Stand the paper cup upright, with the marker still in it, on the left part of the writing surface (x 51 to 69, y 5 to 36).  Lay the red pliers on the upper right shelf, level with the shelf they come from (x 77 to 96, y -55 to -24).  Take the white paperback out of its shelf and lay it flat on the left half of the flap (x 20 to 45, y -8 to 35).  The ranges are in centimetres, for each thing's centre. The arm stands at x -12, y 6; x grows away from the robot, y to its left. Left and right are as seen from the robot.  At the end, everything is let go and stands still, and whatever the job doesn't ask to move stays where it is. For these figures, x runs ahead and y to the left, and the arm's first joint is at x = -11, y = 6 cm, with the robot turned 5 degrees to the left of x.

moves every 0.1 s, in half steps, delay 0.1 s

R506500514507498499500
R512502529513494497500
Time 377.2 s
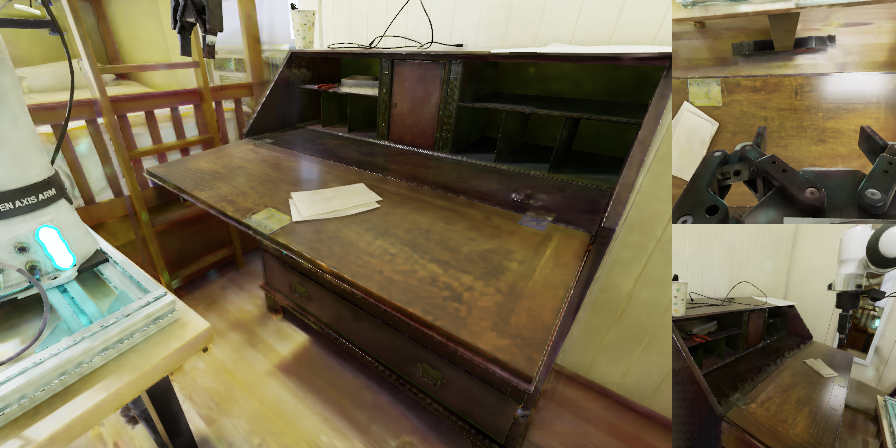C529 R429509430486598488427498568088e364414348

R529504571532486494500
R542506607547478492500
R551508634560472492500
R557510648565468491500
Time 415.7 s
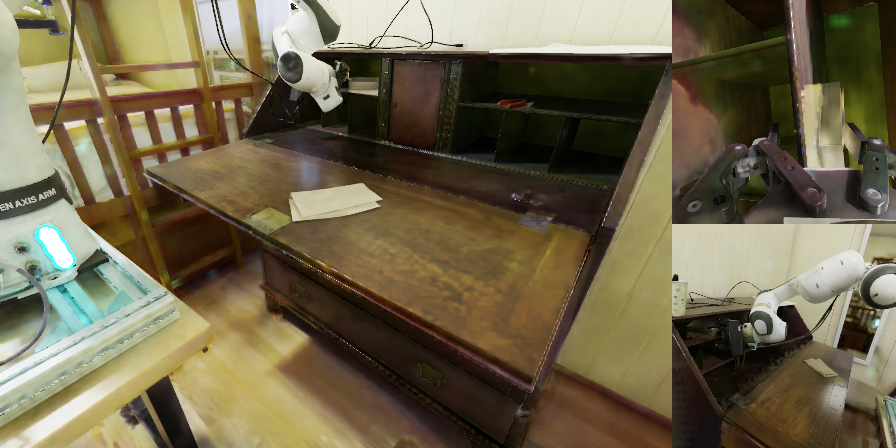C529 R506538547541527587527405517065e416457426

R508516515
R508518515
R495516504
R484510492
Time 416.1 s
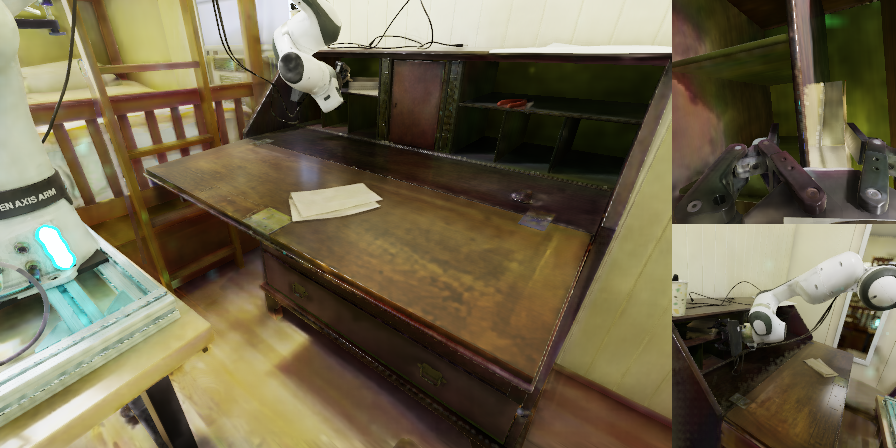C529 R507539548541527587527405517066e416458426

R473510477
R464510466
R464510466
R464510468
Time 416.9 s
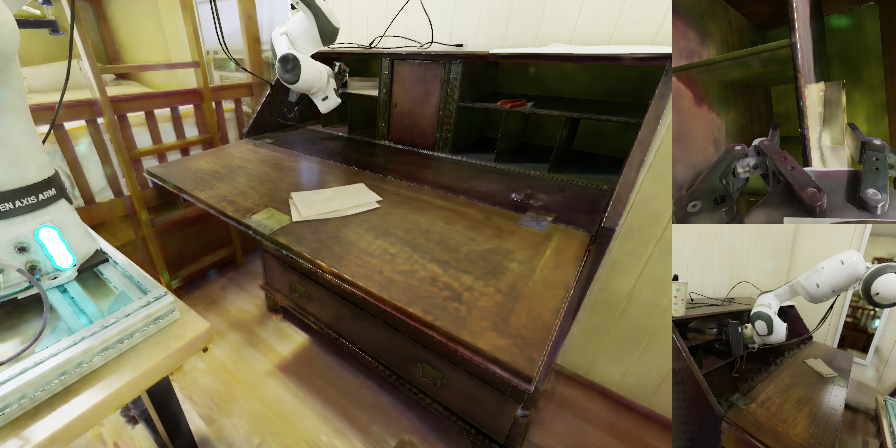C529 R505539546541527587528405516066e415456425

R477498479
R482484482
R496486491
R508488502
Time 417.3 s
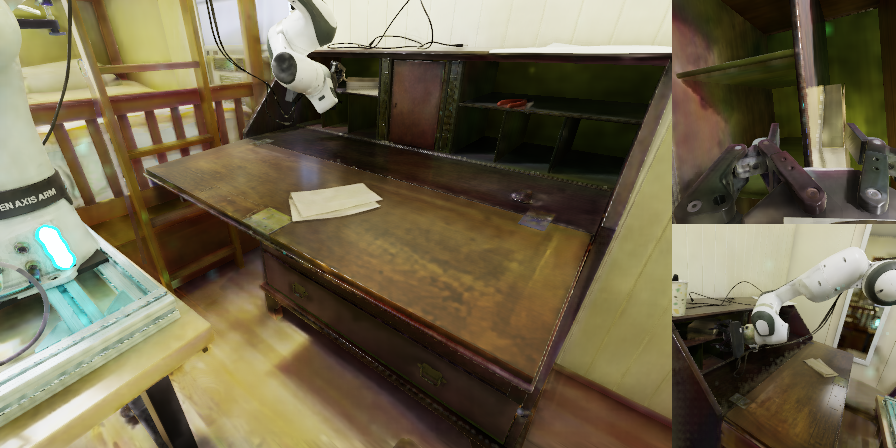C529 R503537546541527587527405517066e414454425

R520500510
R528508521
R529514522
R530520520
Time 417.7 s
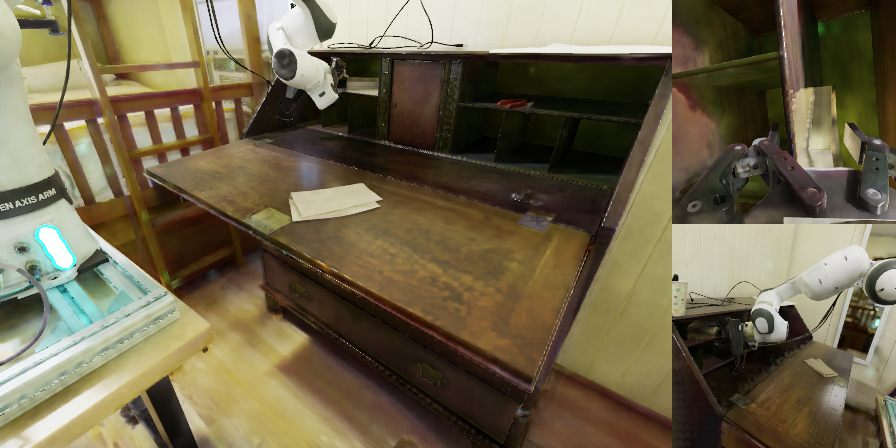C529 R504535547542526587526405516066e414455425

R525532513
R522538509
R521534504
R519528503
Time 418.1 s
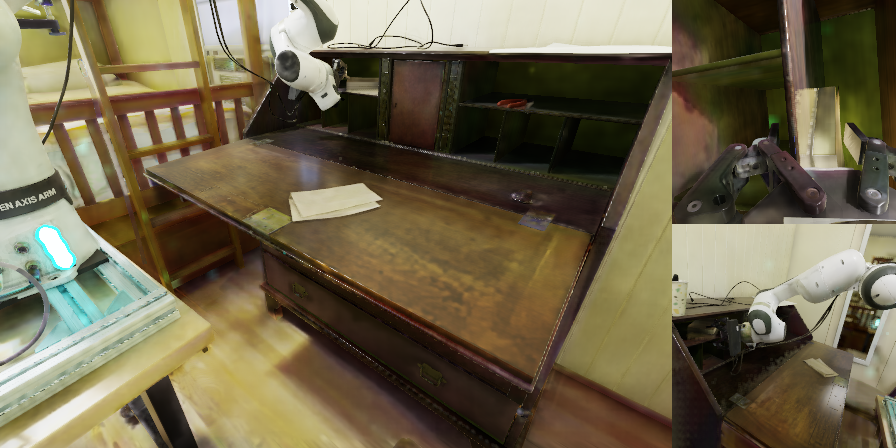C529 R505537549541526587526405517066e415457426

R519518503
R517514502
R517512502
R516514499
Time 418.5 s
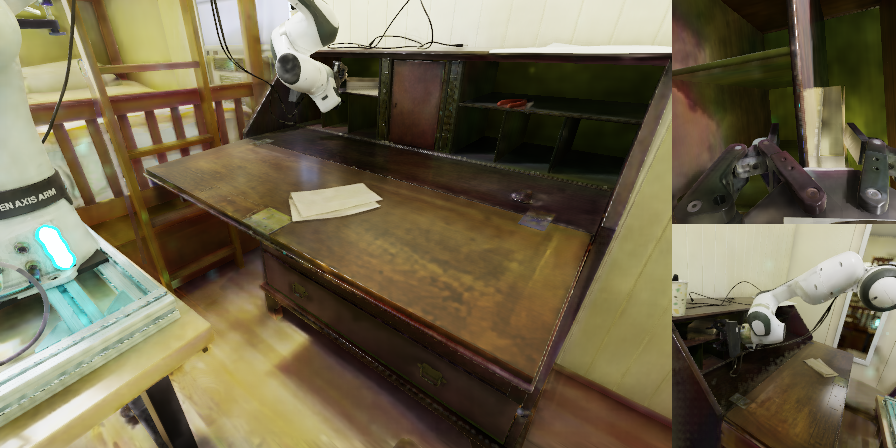C529 R506539549541527587526405517066e415458427

R505514491
R491510482
R477510470
R468510461
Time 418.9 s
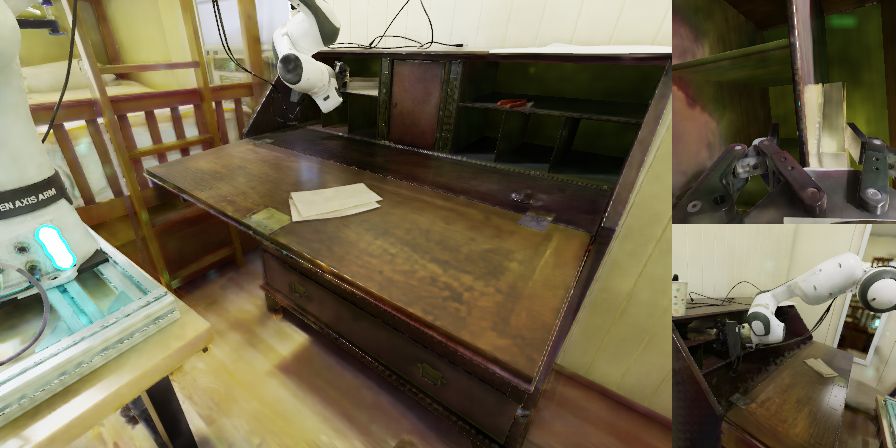C529 R507539549542527587527405517066e415459427

R457510451
R450510443
R445510441
R440510438
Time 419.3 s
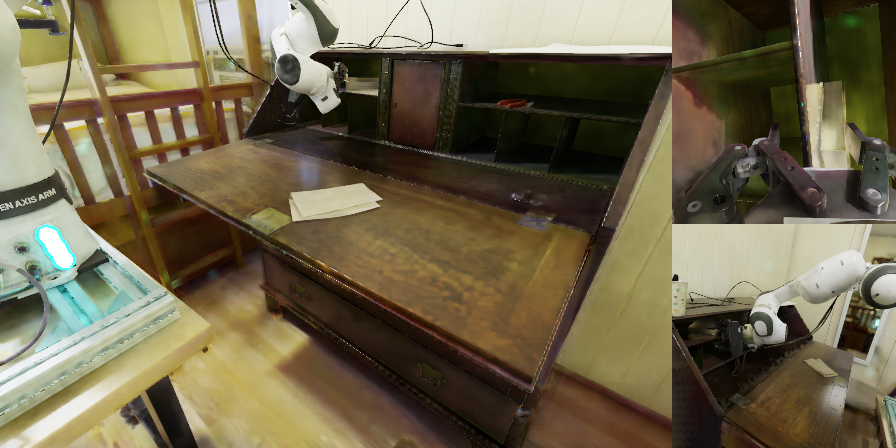C529 R505539546541527587527405516066e415456426

R448510449
R455510457
R464510466
R468510470
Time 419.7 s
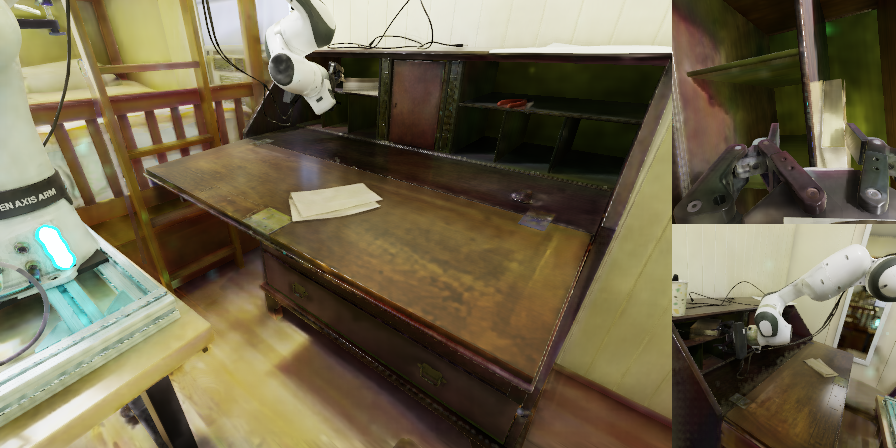C529 R501539542541527587528405516066e413451424

R471510474
R472510475
R476498477
R481484479
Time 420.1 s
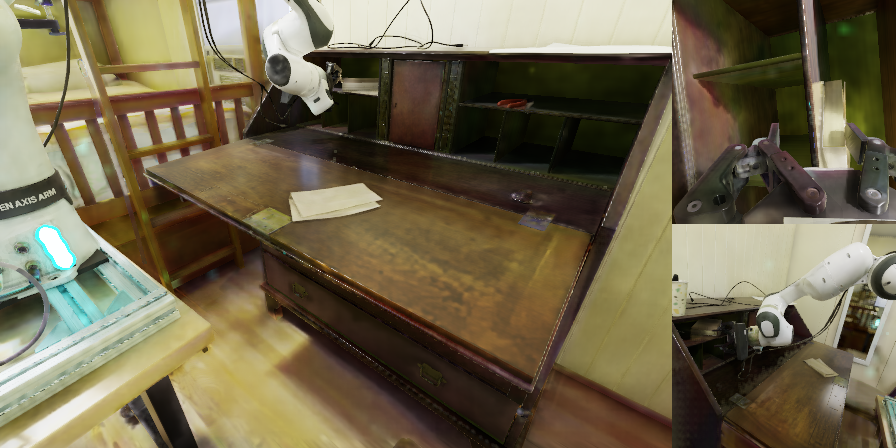C529 R500539542541527587527405517066e412450423

R487484478500500500500
R489486472501498498500
R488492458504496497500
R486494448506492496500
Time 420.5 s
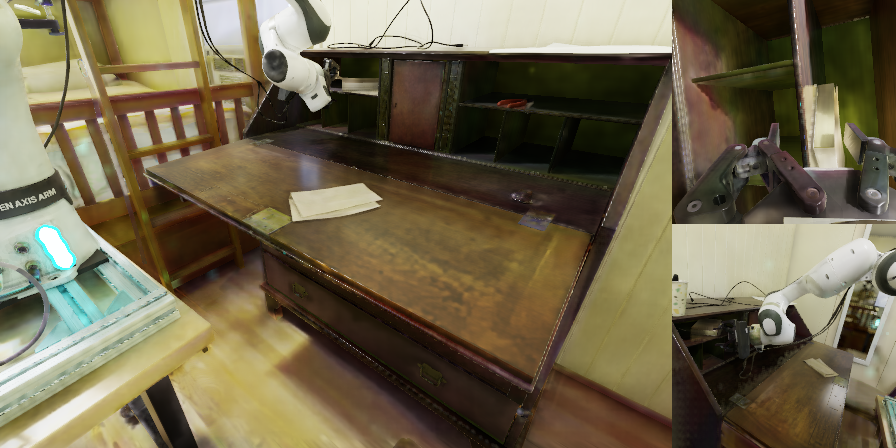C529 R498536540541526587527405516066e411447422

R483494437507488495500
R482492430509486496500
R482492435506488496500
R481492441505490498500
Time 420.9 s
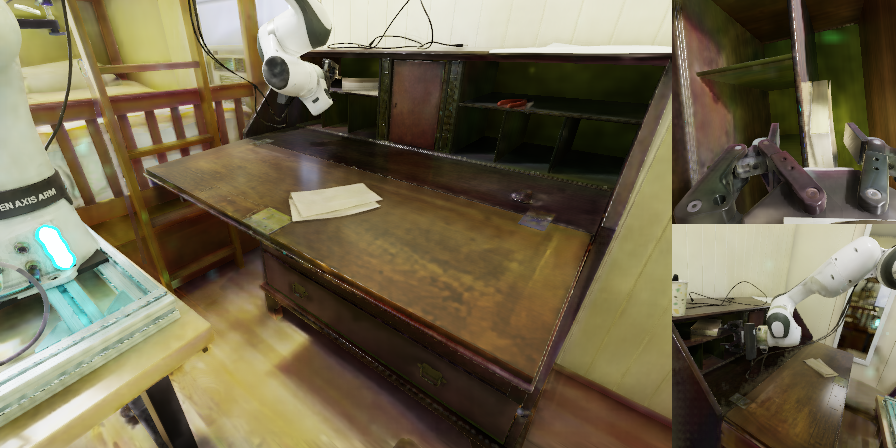C529 R498535534538521590524404513066e411443419

R481492459503492499500
R481496472503492499500
R482498482500494500500
R488502485
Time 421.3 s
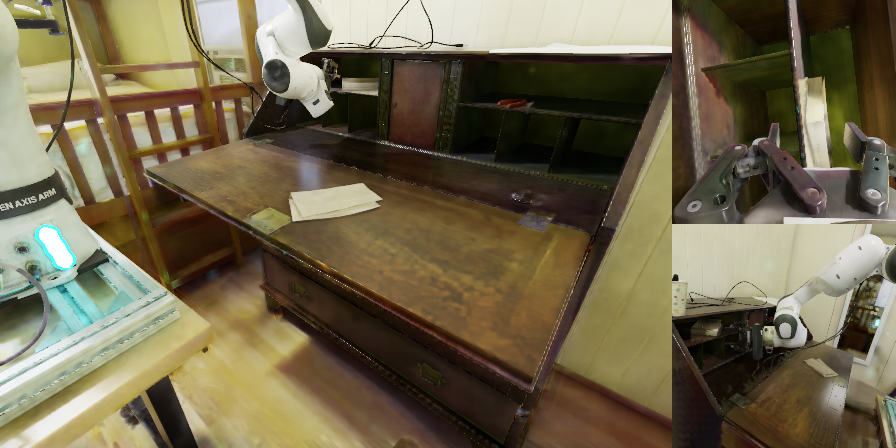C529 R497534530536519591523403511066e411440416

R489502486
R490502488
R494502490
R497500492
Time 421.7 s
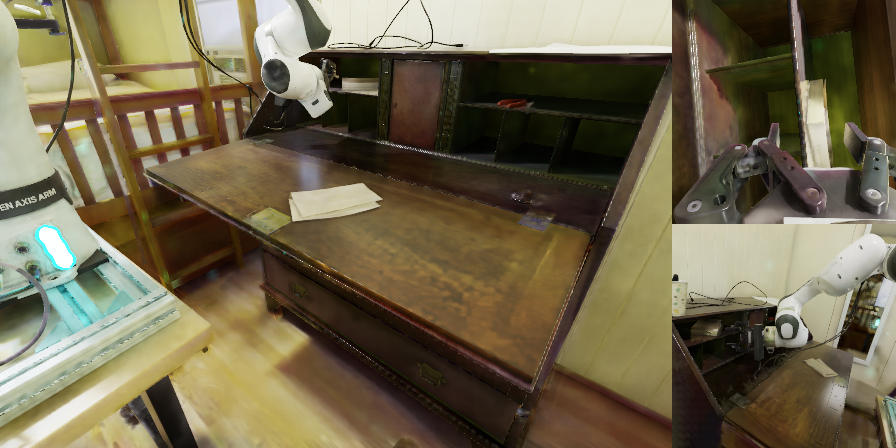C529 R495534529535519592522403512066e411440415

R497500496
hold
hold
hold
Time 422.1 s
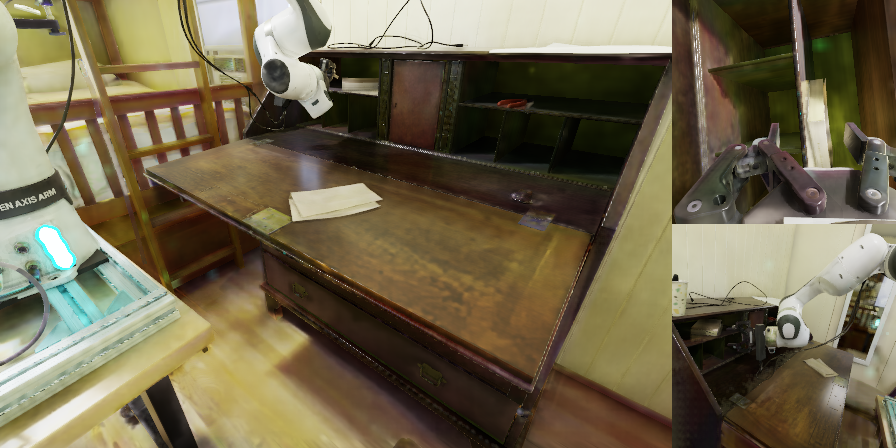C529 R495534528534519592522403512066e411439414

hold
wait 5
R503508513
R503514526
R514518548
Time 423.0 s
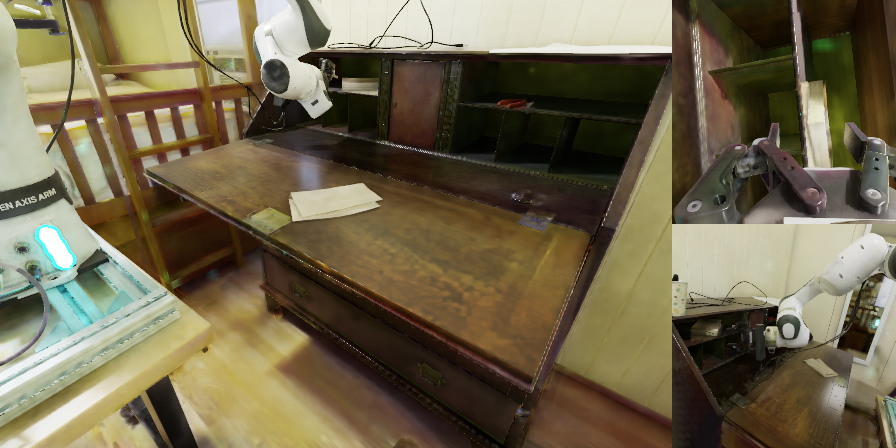C529 R495534528534519592523403512066e411439415

R529522566
R547526580
R559530586
R561532587
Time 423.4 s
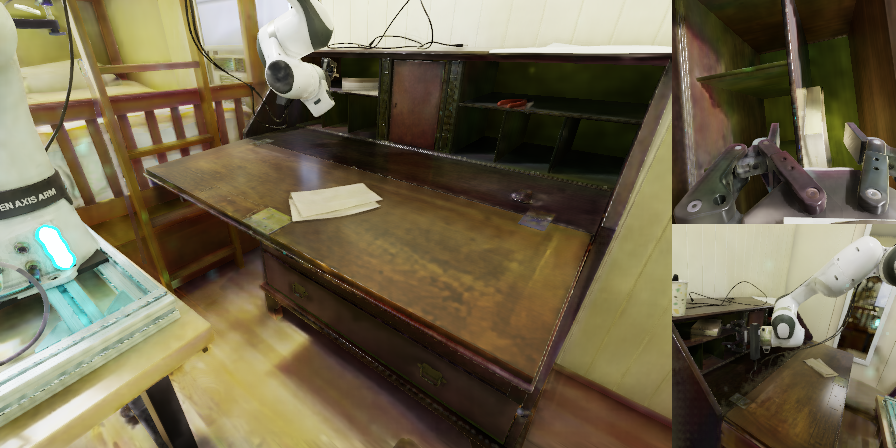C529 R497533535534518592522403510066e413443417

R562532585
R550534570
R540534554e530572529
R528538537e528560519
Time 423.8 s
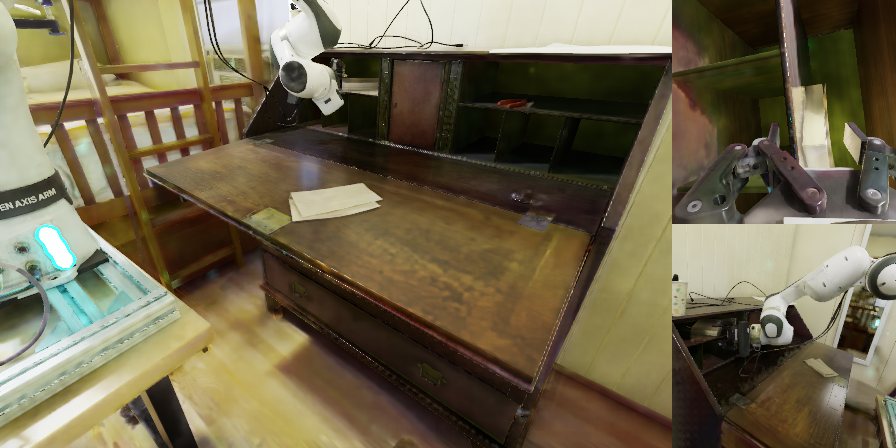C529 R503535545534518592523403511066e416452422

R521542524
R519536516
R512530515
R508522515
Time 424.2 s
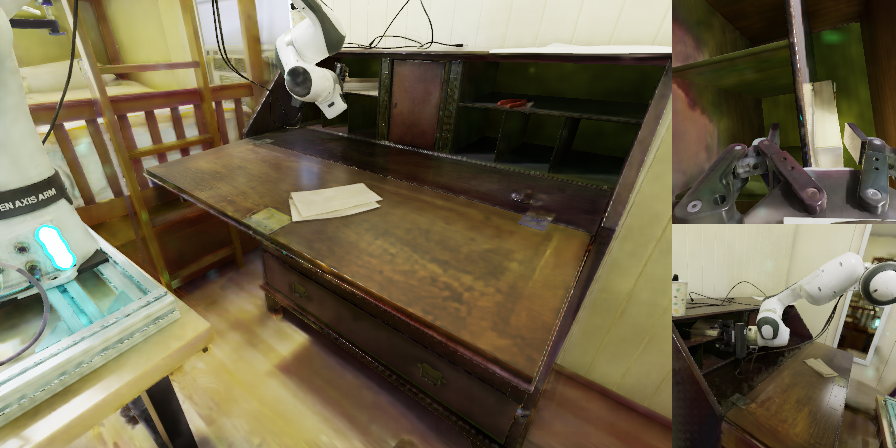C529 R505538546534518592524403510066e419456423

R506518514
R505518512
R505518512
R497518501
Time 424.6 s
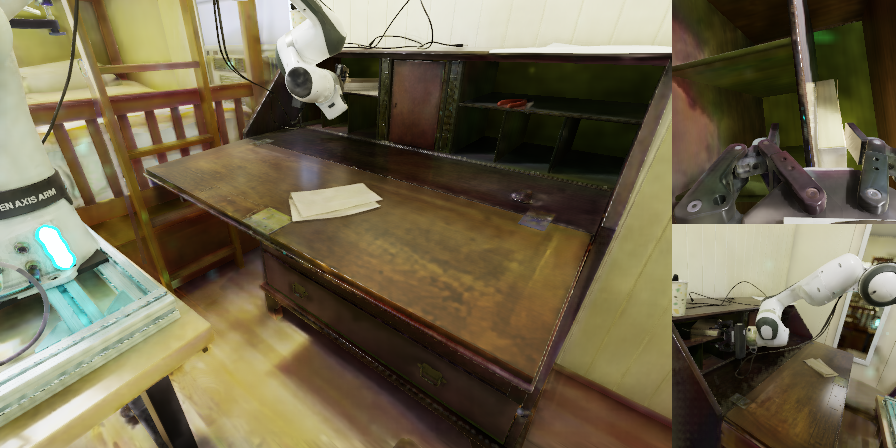C529 R505538547534518592524403511066e419456423

R489512490
R480512477
R473512466
R466512456
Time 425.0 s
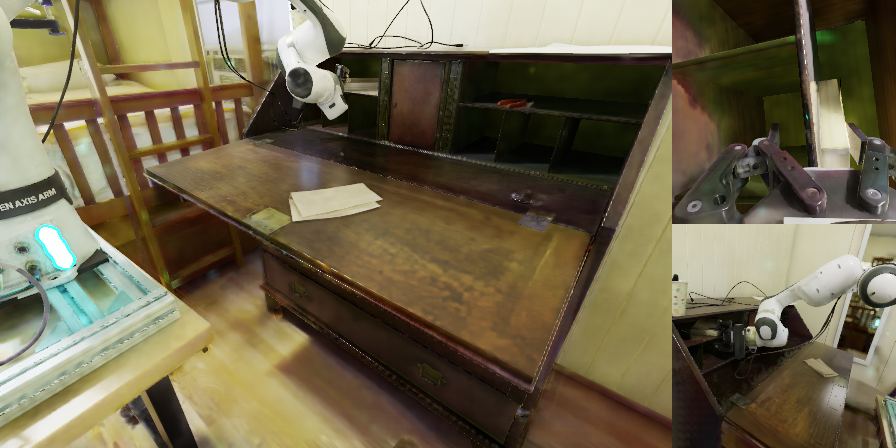C529 R506539547534519592522403511066e419457424

R459512448
R456512442
R454512436e493442465
R459512443e494450468
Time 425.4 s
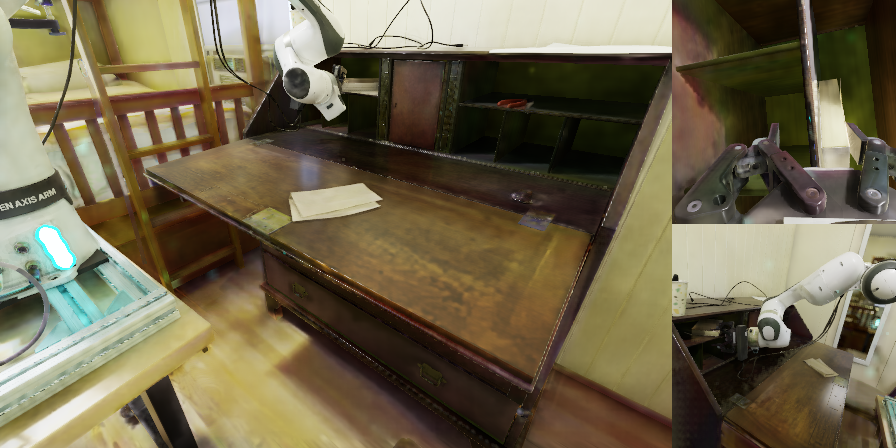C529 R503539544534519592522403512066e418454422

R468512452
R473512460
R477512466
R480510469
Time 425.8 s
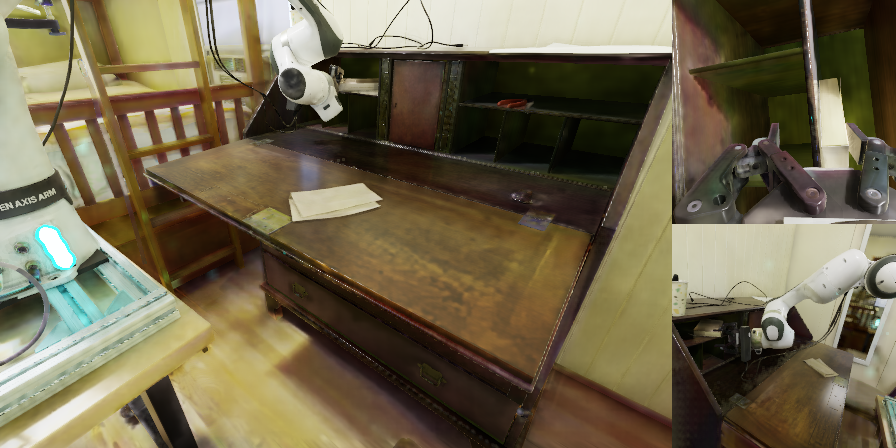C529 R501539541533519592522403512066e419451420

R481512472
R482498473
R485486477
R495486484498500495500
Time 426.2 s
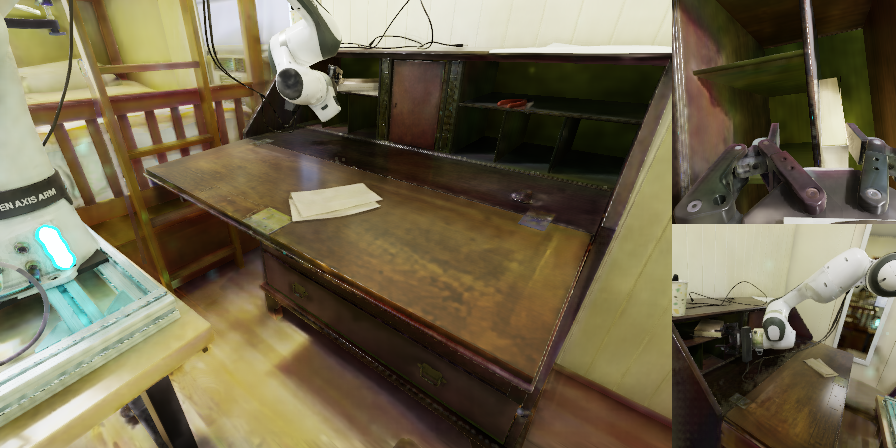C529 R500539540534519592522403512066e418450419

R506488492496500489500
R524496506493496478500
R539504515489494470500
R540508523490496475500
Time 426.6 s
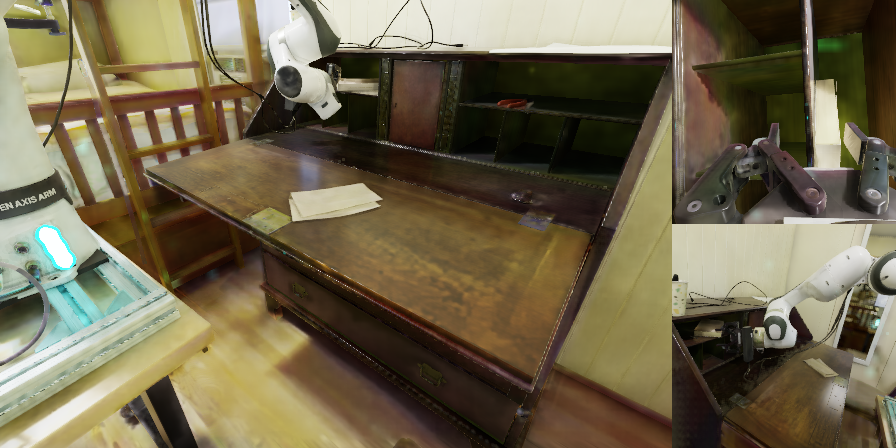C529 R501537539534519592516402514066e418449419

R535516529493496483500
R520530526493496492500
R511538522494498495500
R508534515493498496500e512532513
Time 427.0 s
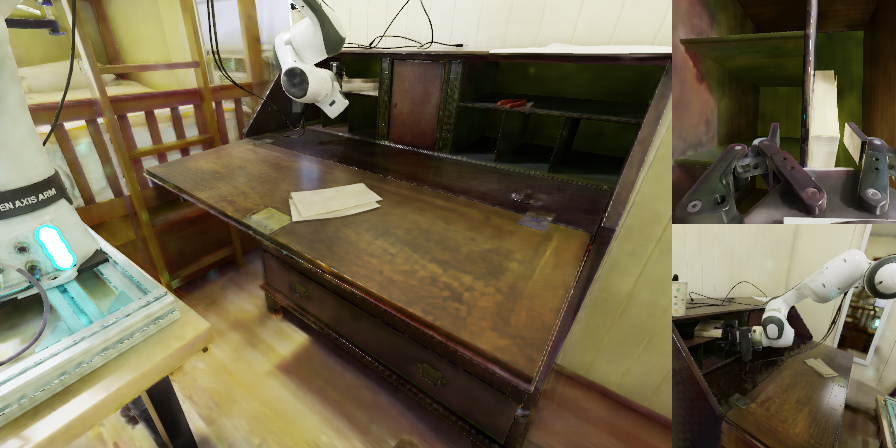C529 R505537541535517592508402515066e419452420

R507526513495498497500e509524509
R507516513
R509512509
R507514508
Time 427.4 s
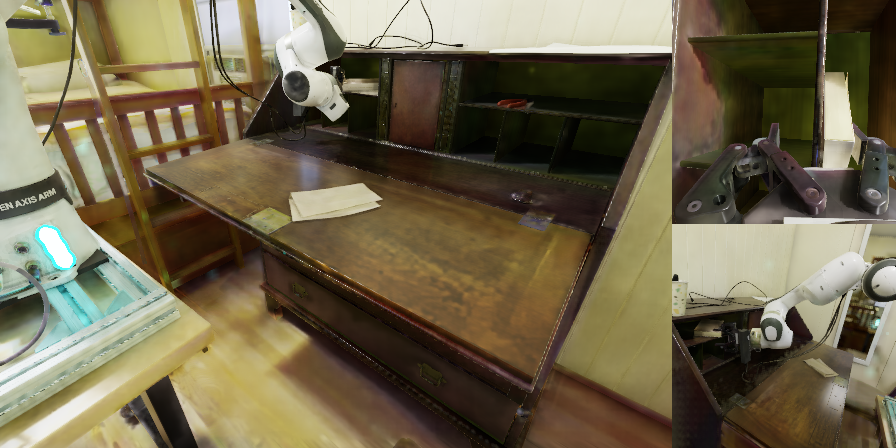C529 R505539542535518592507402516066e420454421

R508514506
R498512495
R489512481
R480512469
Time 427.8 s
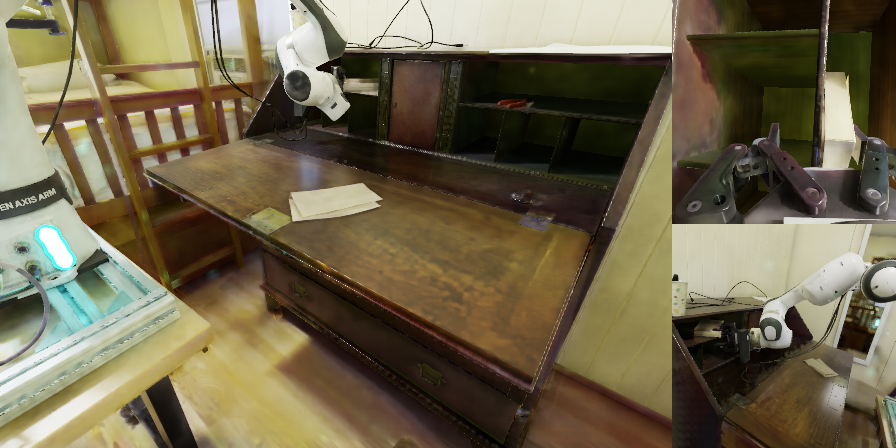C529 R505539543534518592506402517066e420454421

R472512459
R464512448
R456512437
R459512443
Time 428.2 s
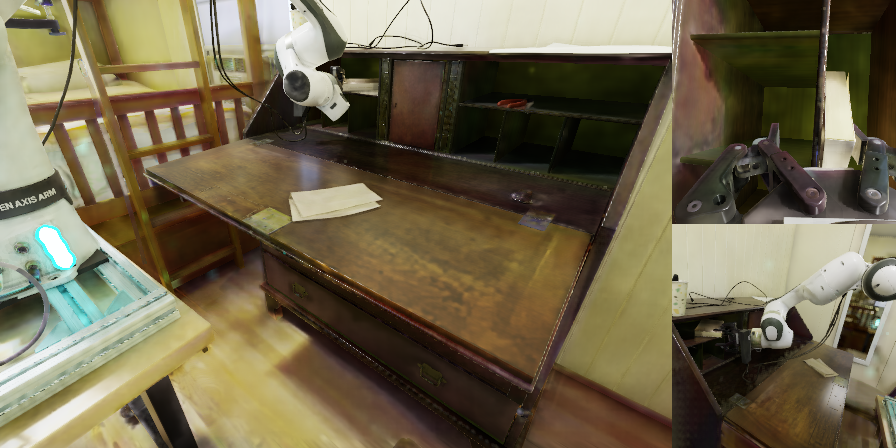C529 R504539541534518592505402517066e420453420

R464512452
R470512462
R474512467
R477512470
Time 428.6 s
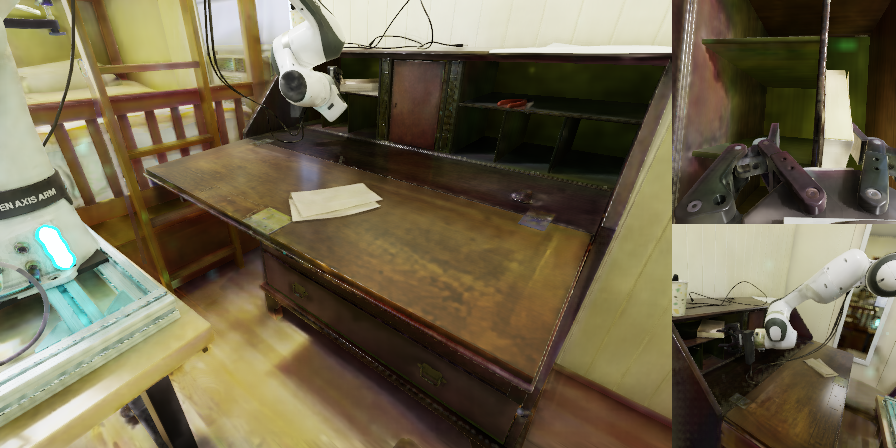C529 R503539538534518592505402518066e419450419

R476512472
R480500474
R484486478
R486484479504500502500
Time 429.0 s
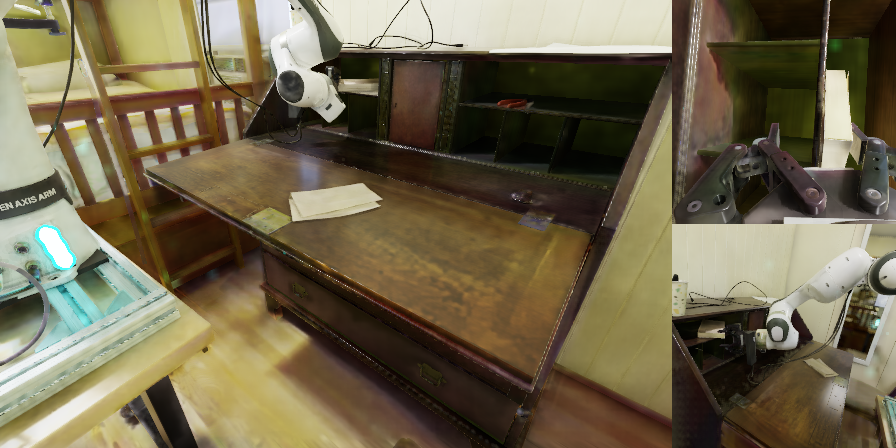C529 R501539536534519592505402518066e419448418

R487482482507498499500
R484476478518492496500e514482473
R482472473529486492500e524488470
R484474469529486492500
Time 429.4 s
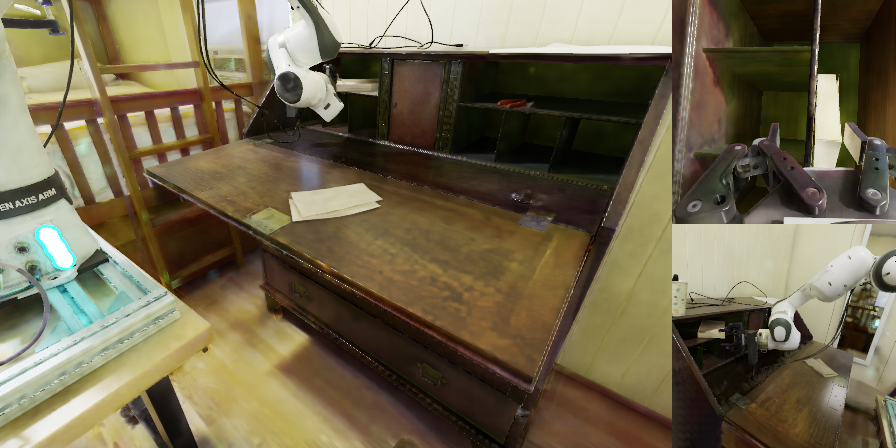C529 R499537536532514594504401513066e419447416

R485478468526486493500
R485486477515490497500
R484490487510492498500
R484494496504494500500
